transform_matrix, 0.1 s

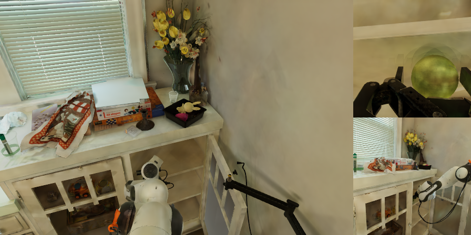R 756 -395 -360, 62 -24 -75, 37 93 0, 80. Camera -123 -2 718, 67 -46 -58, -57 -82 0
matrix: -0.692 0.370 0.620 0.756 0.277 0.929 -0.245 -0.395 -0.667 0.003 -0.745 -0.360; gripper: 0.080

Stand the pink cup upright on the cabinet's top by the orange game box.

matrix: -0.693 0.368 0.619 0.756 0.276 0.930 -0.244 -0.395 -0.666 0.002 -0.746 -0.359
